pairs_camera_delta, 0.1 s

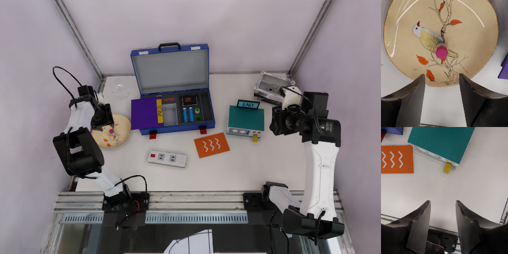R 321 -8 781, -16 -21 97, 97 -23 11, 33. L -401 -4 1010, -7 19 98, 96 -26 12, 46. Camera 962, -3 -50 -86

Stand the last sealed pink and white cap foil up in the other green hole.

R: position x=-1 y=-3 z=-2 rotation rx=+0.8 ry=-0.1 rz=-0.3 grip=-1 | L: position x=+0 y=+1 z=+3 rotation rx=-0.1 ry=+0.2 rz=+0.0 grip=+1
